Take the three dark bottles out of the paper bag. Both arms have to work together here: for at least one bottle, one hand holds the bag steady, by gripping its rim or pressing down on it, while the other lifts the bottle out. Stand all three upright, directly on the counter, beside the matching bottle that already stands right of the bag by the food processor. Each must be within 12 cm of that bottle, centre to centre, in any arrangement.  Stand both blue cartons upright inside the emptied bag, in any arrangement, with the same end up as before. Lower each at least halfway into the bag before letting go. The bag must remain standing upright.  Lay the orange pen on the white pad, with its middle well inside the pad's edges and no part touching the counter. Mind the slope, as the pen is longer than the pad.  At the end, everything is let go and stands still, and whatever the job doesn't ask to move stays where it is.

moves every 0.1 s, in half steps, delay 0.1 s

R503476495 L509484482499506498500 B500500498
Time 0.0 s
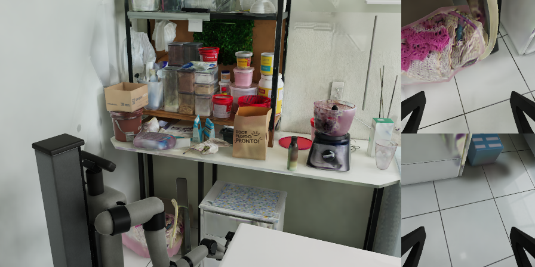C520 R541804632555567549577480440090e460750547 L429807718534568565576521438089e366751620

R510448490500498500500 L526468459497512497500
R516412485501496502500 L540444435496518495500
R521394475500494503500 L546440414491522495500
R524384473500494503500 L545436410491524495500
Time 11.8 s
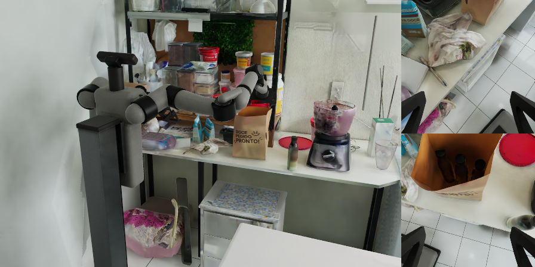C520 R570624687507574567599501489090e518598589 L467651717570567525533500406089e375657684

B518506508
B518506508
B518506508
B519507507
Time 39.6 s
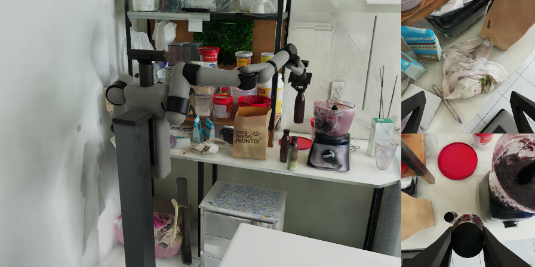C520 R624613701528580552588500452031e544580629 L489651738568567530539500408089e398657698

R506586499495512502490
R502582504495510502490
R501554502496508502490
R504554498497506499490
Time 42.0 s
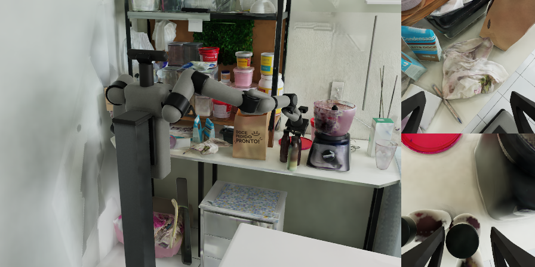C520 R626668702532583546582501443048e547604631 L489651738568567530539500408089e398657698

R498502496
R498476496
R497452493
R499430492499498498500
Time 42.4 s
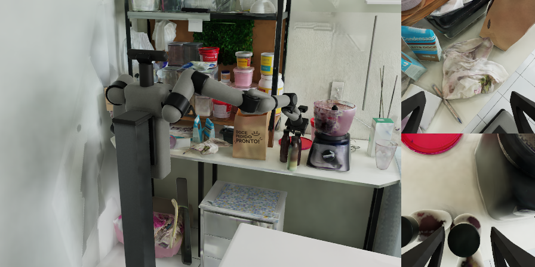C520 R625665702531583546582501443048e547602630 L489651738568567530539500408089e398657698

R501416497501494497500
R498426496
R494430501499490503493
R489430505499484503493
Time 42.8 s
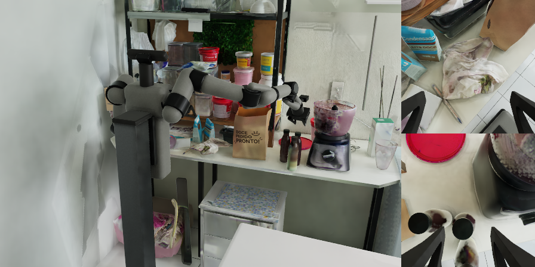C520 R625651702530583547584500446046e547595628 L489651738568567530539500408089e398657698

R491420509500482500500e498472496
R495448504500490500500
R482454513503484501500 L513494494502506499460
R462456519502474504500 L524490489501512497460
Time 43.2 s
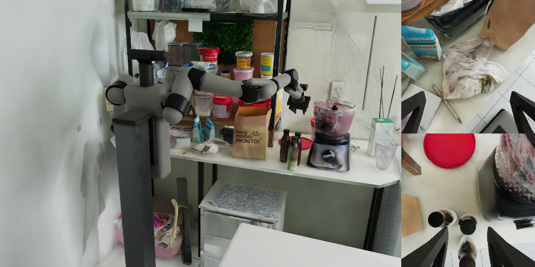C520 R623638704526582551589500455041e546591627 L489651737568567528538500408076e398655700

R464456518501476502500 L525490491502514499460
R460464524504476500500 L535482491502520499474
R445484533504470500500 L553476481501528497490e497448547
R450498526503474501500 L542476490503520497500e499454538
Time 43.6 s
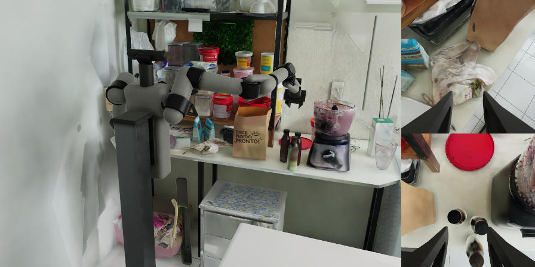C520 R615632709517581556596500472041e546587624 L497649733573566517524499403029e397649705

R448508525502474504500 L543476488503522497500
R442508528503470503500 L551478482503528497500
R450506525502476504500 L543478488504522498500
R450508525502476504500 L542474492505522496500
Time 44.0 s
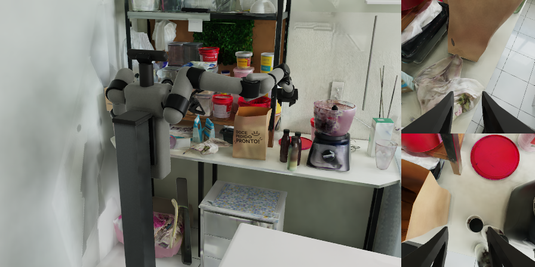C520 R604632715506580560599501490041e546586622 L506645730576565506508500400029e397639713

R441506530503470503500 L555476480502528495500e510428537
R446506526503474501500 L542478486504522498500e509438531
R452508521501476502500 L543472489504520498500
R449508523501474502500 L557476477502526499500
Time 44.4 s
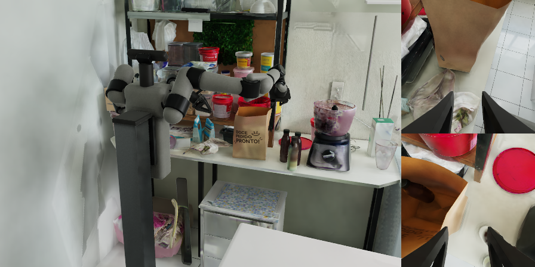C520 R595633721495578562600501506041e546587622 L514642727577564493492499400029e400628718

R450506525501474502500 L556478477502524499500
R450508525502474504500 L559472476504524498500
R449508527503474503500 L564476472504524500500
R441508530503472503500 L569478467503524503500
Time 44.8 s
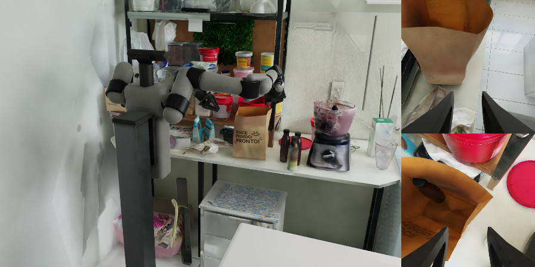C520 R586633726485577562597501523041e546587622 L526640722574565481476499403029e409620721

R439510531502472504500 L570472465503524501500
R441510530502472504500 L570476467503524503500
R439508531502472504500 L570478465504524505500
R460504518501482502500 L546480475504516500500
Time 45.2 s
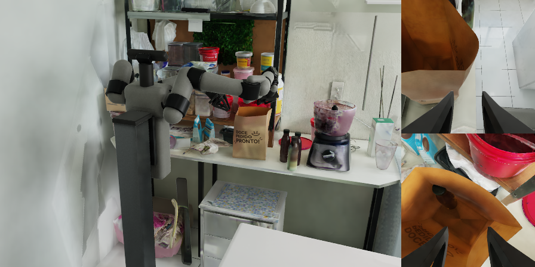C520 R576634731473576560592501540041e546589624 L539637716568567470461498408029e421613721

R462504517501484502500 L544484476504512498500
R462502519501482502500 L543494479503510501500
R457504521501480502500 L547498477502510504500
R462502519501482502500 L542488477502510499500
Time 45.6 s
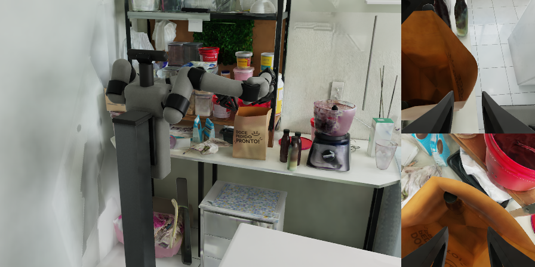C520 R571635734468575558588501547041e546591626 L546637713565568467456499410029e429609719

R471500513501486502500 L535488480502508499500
R480498509501492502500 L519496489
R483500505501492502500 L515498494
R483500505500492500500 L516498493
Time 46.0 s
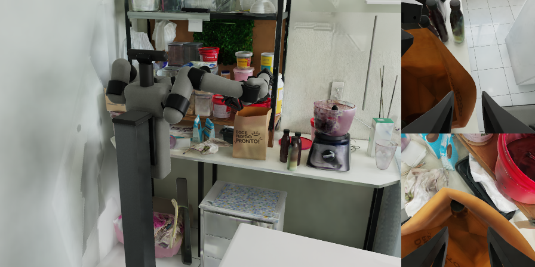C520 R567635737464574556584500554041e546593628 L552636710564568465453499412029e436606717

R481502506501492502500 L518498492
R481502506499492503500 L517498490
R481502506499492503500 L516498491
R482500508500492500500 L516500493
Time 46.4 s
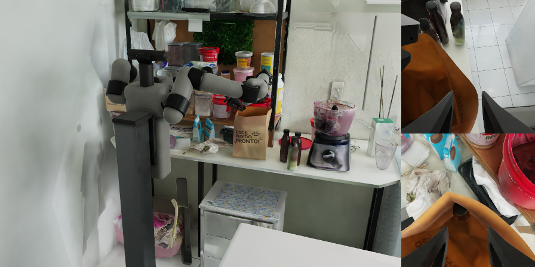C520 R564636738462574555582500557041e546593629 L555636709564568465453499412029e438606716

R485500505500492500500 L513498494
R487500501499494503500 L506496495
R491500500 L503496497
R496500500 L502496499
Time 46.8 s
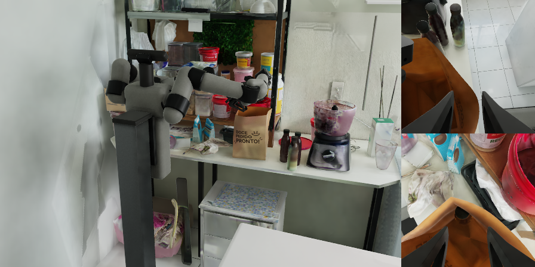C520 R563636739460574555581500559041e546594630 L556636709564568465453499412029e439606715

R496500500 L502496499
R496498500 L502496499
R496498500
hold
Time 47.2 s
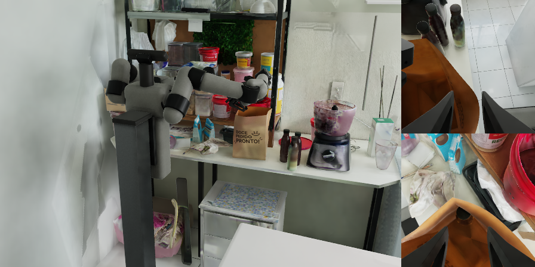C520 R562636739460574554581501559041e546594630 L556636709564568465452500412029e440606715

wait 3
R504524500
R510548502500502500500
R510572502
R508586503
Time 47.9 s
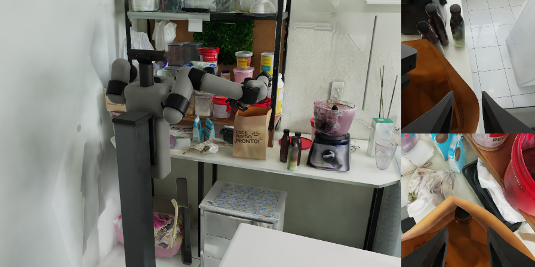C520 R563642739459574554580501560041e546597631 L556636709564568465452500412029e440605715

R504580505
R495574504
R486574504
R487558501
